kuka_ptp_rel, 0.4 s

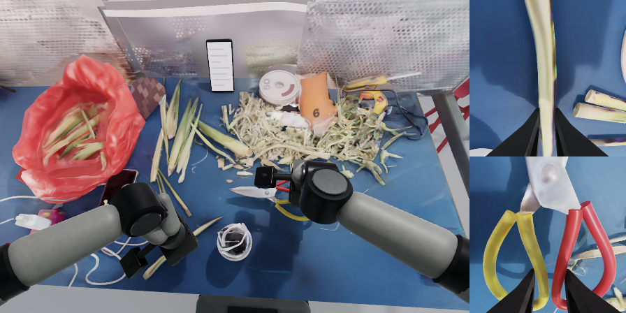R joints -36 36 -61 -108 -29 63 -69, 424 -109 44, 1 0 -100, 99 -11 1, 26. L joints -35 52 -61 -115 -125 -73 -9, 313 166 20, 0 0 -100, 77 64 0, 14. Camera 227 0 638, 45 8 -89, 5 -100 -6

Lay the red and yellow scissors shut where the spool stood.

R: PTP_REL {A1 0.32, A2 4.46, A3 1.21, A4 -2.18, A5 1.43, A6 -2.29, A7 0.49}
R: GRIP(20.5)
L: PTP_REL {A1 -0.09, A2 -0.02, A3 -0.10, A4 0.05, A5 0.05, A6 0.02, A7 0.01}
L: GRIP(21.6)
